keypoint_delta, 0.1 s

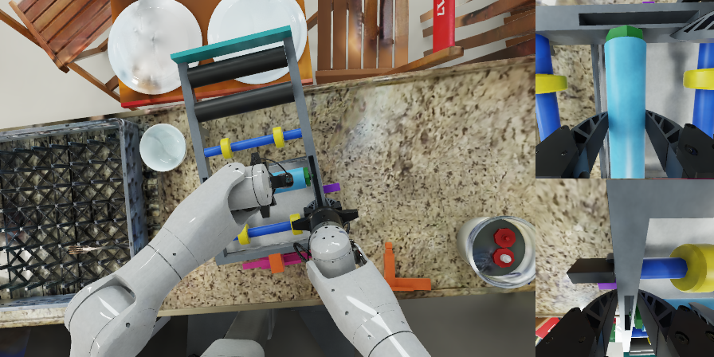R 12 1001 -54, -9 91 40, -98 -1 -20, 24. L -118 1007 -17, 7 100 1, 18 0 -98, 52. Camera 1101, -12 99 0, 99 12 0

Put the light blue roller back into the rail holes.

R500500500476500495524500505 L503500500492500541508499460
